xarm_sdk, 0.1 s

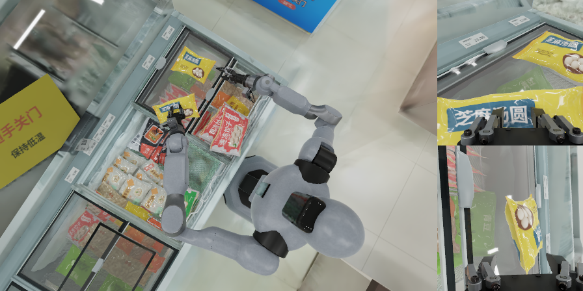R 582 -452 441, 91 5 -40, 41 -3 91, 70. L 683 -156 462, 54 -61 -58, -72 -69 6, 36. Camera 320 21 1627, 4 -9 -99, -85 -52 2
right.set_servo_cartesian([581.6, -452.3, 440.7, 113.9, -2.8, 91.7])
right.set_gripper_position(663)
left.set_servo_cartesian([683.4, -155.6, 461.6, 174.4, -54.1, -41.8])
left.set_gripper_position(344)

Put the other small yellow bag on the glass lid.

right.set_servo_cartesian([581.7, -452.3, 440.9, 113.9, -2.8, 91.7])
right.set_gripper_position(662)
left.set_servo_cartesian([687.0, -211.9, 443.2, 176.3, -59.0, -49.8])
left.set_gripper_position(0)
